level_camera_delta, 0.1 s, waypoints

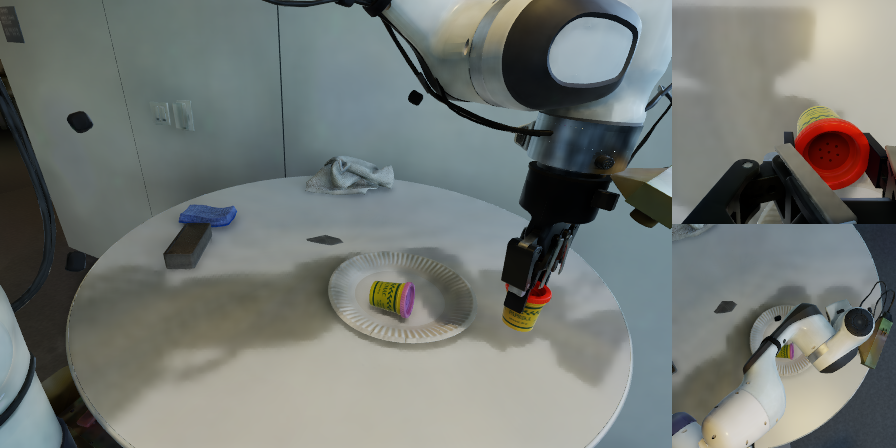R 245 264 354, -3 100 -1, -77 -3 -64, 51. Camera 339, 1 43 90, 100 -2 0

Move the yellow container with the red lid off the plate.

R518518494502496497459
